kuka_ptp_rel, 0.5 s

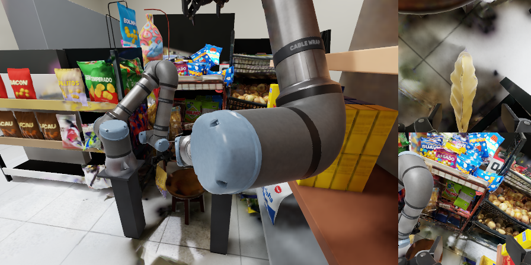R joints 114 -152 92 -82 -105 -12, 50 -157 1084, 81 7 -59, 32 -89 32, 87. L joints 51 -41 146 -190 -82 93, 333 200 251, 1 16 -99, -74 66 10, 80. Camera -631 -252 940, 91 16 -38, 17 -98 0

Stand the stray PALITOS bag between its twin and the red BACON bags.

L: PTP_REL {A1 5.56, A2 13.64, A3 -8.81, A4 -4.83, A5 -3.68, A6 4.80}
L: GRIP(79.6)
